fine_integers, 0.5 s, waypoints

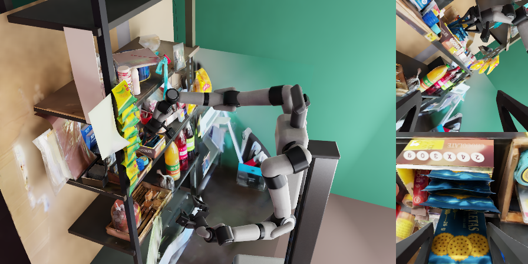R 699 -178 128, 39 -25 -88, 32 94 -12, 57. L 459 194 37, 53 -83 16, -55 -20 81, 81. Base. Camera 287 1334 1197, 9 -82 -56, -99 -11 0
69871,-17779,12767,4013,26537,-2673,5709,45880,19439,3654,14810,-291,9715,8055,0,0,0

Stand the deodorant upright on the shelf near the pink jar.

69864,-18138,12632,4045,26530,-2666,8244,45880,19445,3632,14810,-290,9716,7987,1,-2,2
